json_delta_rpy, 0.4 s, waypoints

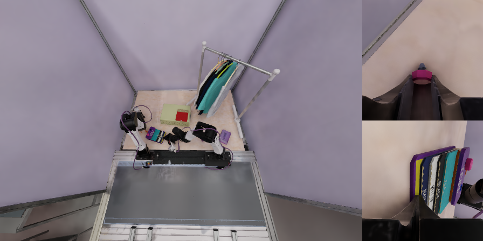R 153 170 17, -19 88 -44, 9 47 88, 0. L 423 464 18, 83 50 -25, 51 -86 0, 23. Camera -164 -15 962, 47 3 -88, 1 -100 -3

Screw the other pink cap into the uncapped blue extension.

{"right": {"position": {"x": -0.5, "y": -1.9, "z": -2.9}, "rotation": {"roll": -1.6, "pitch": 0.6, "yaw": -0.6}}, "left": {"position": {"x": -48.1, "y": -34.2, "z": 59.0}, "rotation": {"roll": -21.5, "pitch": 8.7, "yaw": 1.4}, "grip": 0.08}}
